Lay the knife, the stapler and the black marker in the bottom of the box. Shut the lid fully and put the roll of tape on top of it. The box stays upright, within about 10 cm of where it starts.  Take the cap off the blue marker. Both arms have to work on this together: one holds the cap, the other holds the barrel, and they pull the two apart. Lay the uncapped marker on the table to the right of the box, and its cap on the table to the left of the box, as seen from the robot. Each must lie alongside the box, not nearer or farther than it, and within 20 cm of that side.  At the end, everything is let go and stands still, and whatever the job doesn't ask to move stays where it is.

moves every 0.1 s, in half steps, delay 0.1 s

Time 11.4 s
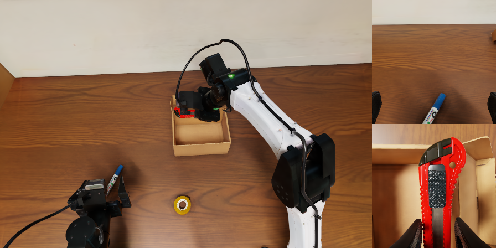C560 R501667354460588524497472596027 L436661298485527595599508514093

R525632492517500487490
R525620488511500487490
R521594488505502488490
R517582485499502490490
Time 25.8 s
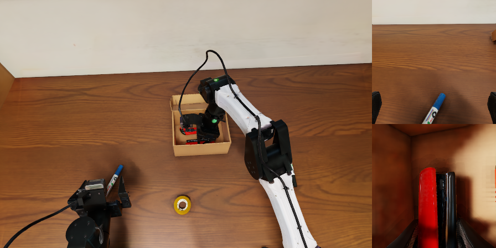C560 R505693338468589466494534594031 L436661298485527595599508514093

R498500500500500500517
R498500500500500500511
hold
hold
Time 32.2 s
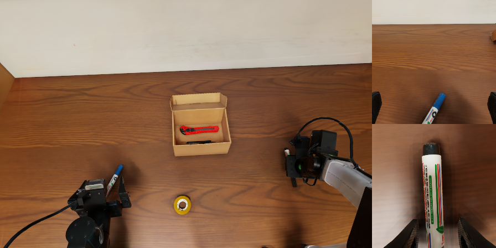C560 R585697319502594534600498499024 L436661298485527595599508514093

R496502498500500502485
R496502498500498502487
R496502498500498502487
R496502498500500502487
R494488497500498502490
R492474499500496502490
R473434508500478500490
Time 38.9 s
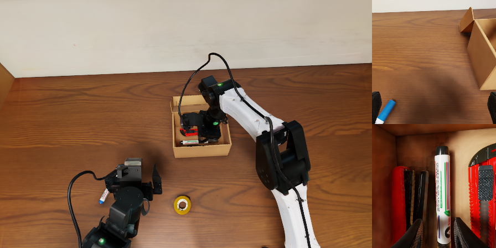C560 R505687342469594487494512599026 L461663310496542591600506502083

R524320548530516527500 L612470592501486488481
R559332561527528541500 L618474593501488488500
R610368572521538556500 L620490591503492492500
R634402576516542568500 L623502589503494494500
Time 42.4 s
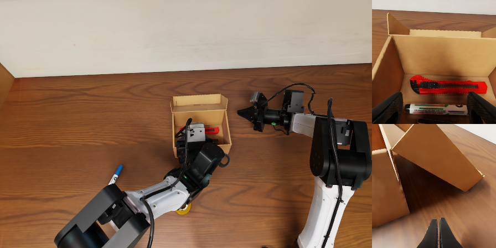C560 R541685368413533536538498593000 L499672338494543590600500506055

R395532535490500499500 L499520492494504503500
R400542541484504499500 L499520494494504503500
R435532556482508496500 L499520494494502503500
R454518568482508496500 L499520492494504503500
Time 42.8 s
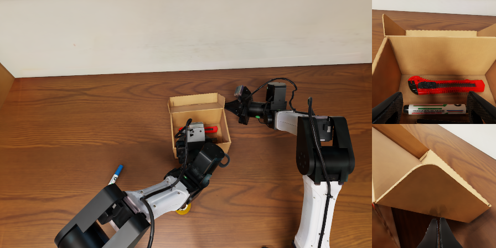C560 R527684375412531535536496593000 L499672339493542590600500507055

R465490573488504497500 L501518494494504503500
R471470574492502497500 L501518492494506503500
R477444556 L503518492494506503500
R480428540 L503518492494506503500
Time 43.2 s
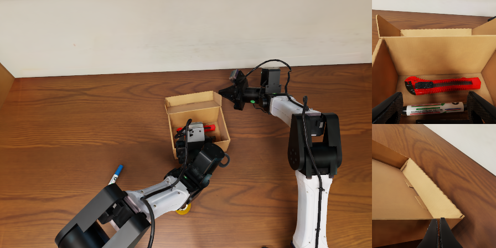C560 R524677387412533535538501593000 L499672339493542591600500508055

R483418507 L503518494494506503500
R485408483 L503518494494506503500
R487398447 L503516494494506503500
R488376427508502497500 L503516492494506503500
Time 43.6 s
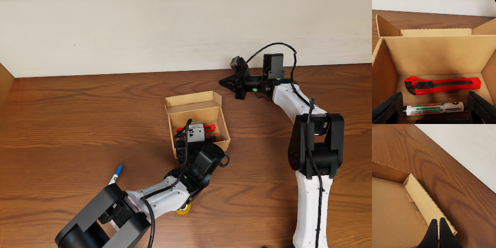C560 R524665388412535534538505593000 L499672339493542591600500508055

R489392397506502497500 L503516492494506503500
R490426383 L503516492494506503500
R491474379 L503516494494506503500
R490504383 L503516494494506503500
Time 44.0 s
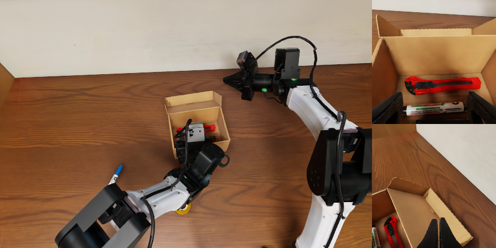C560 R524646372412533536538500593000 L499672339493542591600500508055

R491528393496502496500 L503502492494506503500
R493536401 L505488492494506503500
R491544417494502495500 L504462476494506501500
R490546429495502493500 L503438462
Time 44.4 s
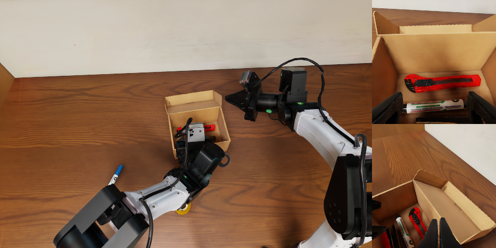C560 R524648354412533536538500593000 L499672338494545589600501507055

R487546447493502489500 L502432428500504500500
R484546456493502485500 L503426404504504496500
R483544464495502484500 L492438387492512495500
R483546466496500482500 L480450386480520498500
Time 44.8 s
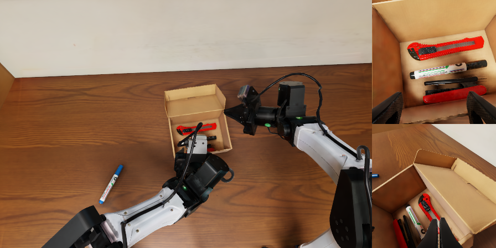C560 R523653346413536535538502593000 L498672322495556583599512498055

R485550469494500479500 L472466383462530497500
R485552469496500478500 L479472378449538491500
R484558473496502478500 L485482374439542485500
R484564474496502478500 L493492373435544482500
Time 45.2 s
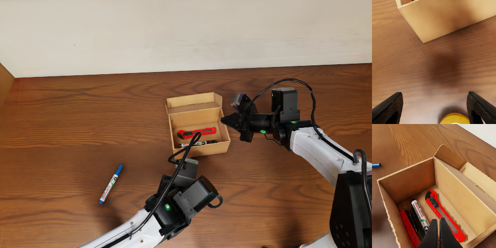C560 R521659342416544533537503593000 L488675298497580560595520478055

R484572478496502478500 L505490400448536479537
R486578481496502478500 L512486431462528479537
R489572485496502480500 L521474472486518479518
R493570487494500481500 L522468496502510480500
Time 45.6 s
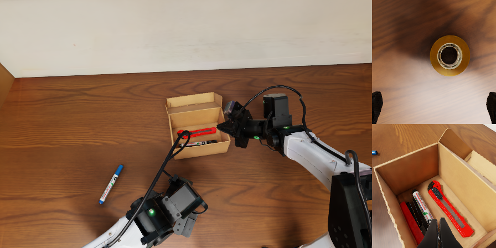C560 R519665340420550533538500593000 L484680280505596527591507458091

R497560490493500485500 L519462512510504483500
R497550490493500489500 L514462519513502485500
R495542488493500491500 L514460521515500487500
R495540488493500491500 L514460523517500487500
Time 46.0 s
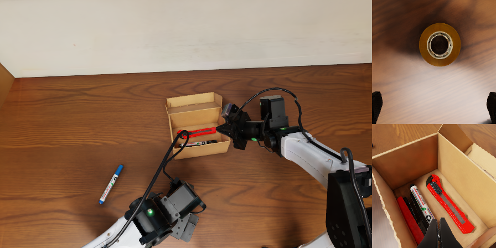C560 R518668340422553533538499592000 L485680277509597523589503455091

R495540486493500491500 L512464523515498489500
R495540486493500491500 L510472521513498493500
R497534490495500493500 L510478519510498495500
R501522494 L509482517508498497500
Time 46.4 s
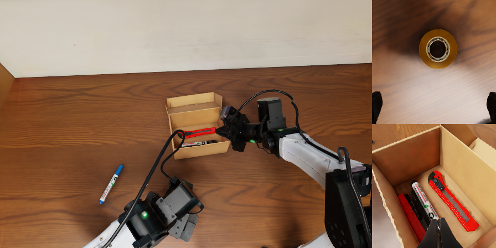C560 R518671339423555532538500592000 L485677278512596526589501455091

R500510498 L505486512506498497500
L503492508
L502496504
hold
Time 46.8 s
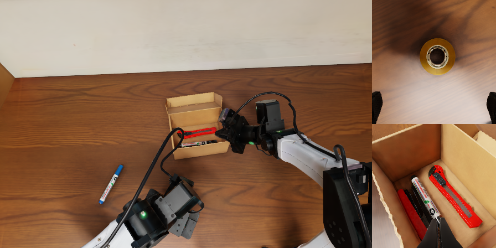C560 R518673338424557532539500592000 L486676280513595529590501456091

hold
R500504500
R500508500
R500510500
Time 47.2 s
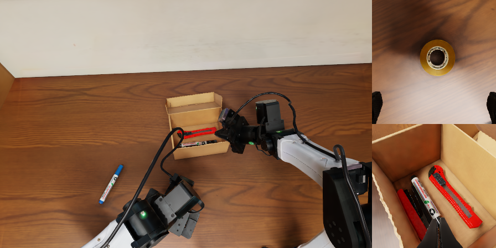C560 R518673338424556532539500592000 L486675280514595529590501456091

R500514498
R500514496
R501514494
R503514494
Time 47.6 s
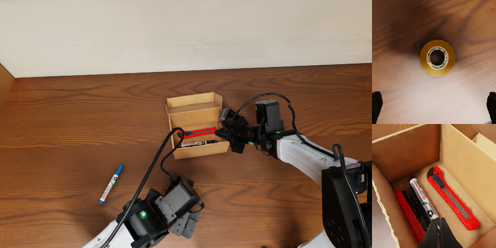C560 R518673339424556533538498592000 L486675280514595529590501456091

R503514494
R503512494
R503512494
R503512494
R503512494
R503512494
R500512496
R502512496
R502510496
R502510496
R502510496
R502510496
R502510496
R502510496
R502510496
R502496496 L503516506
R502482496 L509532513
R518450478493514493500 L512570521
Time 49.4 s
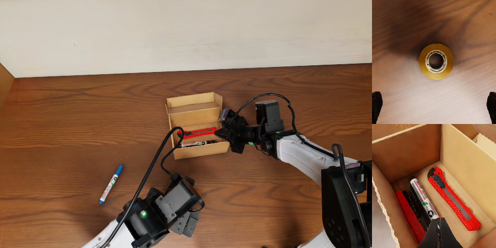C560 R518673339423556532538499593000 L488675282515594531590500456091

R532418457489528489500 L510604523493502507500
R558398431492552481500 L495620508489504513500
R573382422498570478500 L485614493489506513500
R586380411504586480500 L481584484489506511500
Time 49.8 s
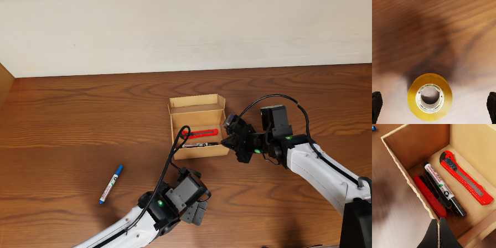C560 R523668326433567532550509586000 L493687289517593534591499458091

R596382414508598483500 L480564480489506509500
R584402439511588489540 L482544478491506507500
R569420468514574495540 L482532476491506507500
R547448496512552499537 L480526474491504507500
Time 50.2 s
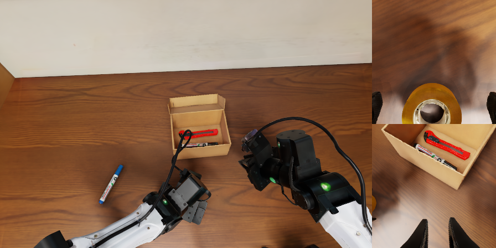C560 R534655308457575551579503562028 L493694290515593533591500458091

R530460507512534501515 L482526474491504507500
R517462512514520503507 L482526474491504507500
R511462509514512503500 L482526474491504507500
R507462507514508503500 L486520479493504505500
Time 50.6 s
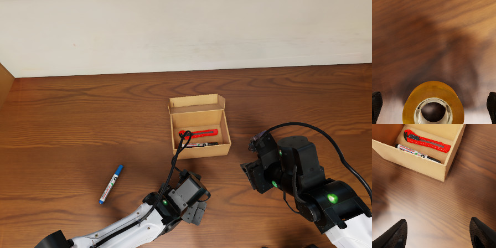C560 R539654307467576556587501549054 L492695289514594532591501458091

R506460505514506505500 L491512485496504504500
R502464504514504505500 L497506492
R500472504510502503500 L498502496
R499480506506500503500
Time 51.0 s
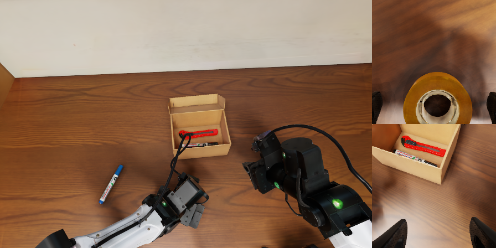C560 R540652307468573560588500547054 L491697288513594530590501456091

R497486506
R497486506
R497486506
R497488506
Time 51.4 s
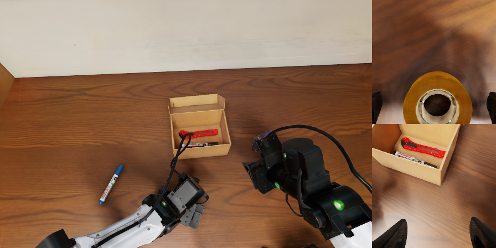C560 R539651308468573561589500547054 L490697288513595530590501456091

R500492504
hold
hold
hold
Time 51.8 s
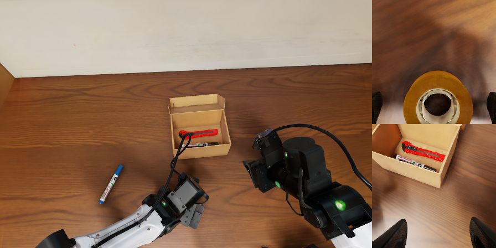C560 R539649308468572562589500547054 L490697288513595530590501456091

L500500500500500500460
L500500500500500500460
L500500500500500500460
L500500500500500500474
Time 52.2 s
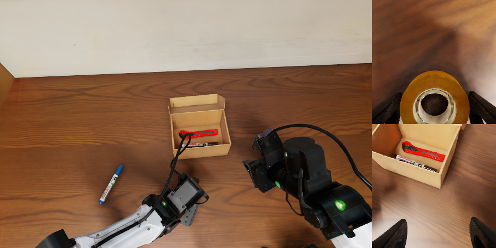C560 R539649308468572562588500547054 L490697287513595530590501456056

L500500500500500500475
L500500500500500500475
L500488502
L500478502
L508438521502496498490
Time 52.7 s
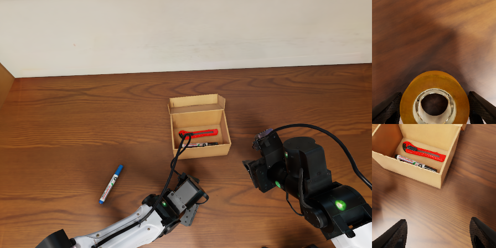C560 R539649308467572562588500547054 L490697287512595529590502456056

L520400544504494496490
L540368588511490489490
L552356617515488485490
L549370629513486487490
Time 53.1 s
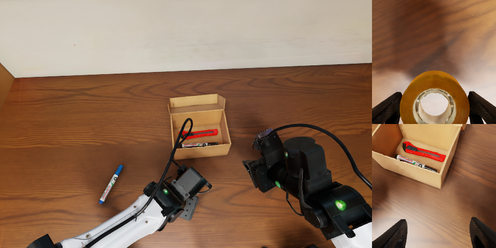C560 R539649308467572562588500547054 L490685291508596525591503459056

L543392628509486493490
L542408640507486495490
L545414653509486493490
L546434659509486493490
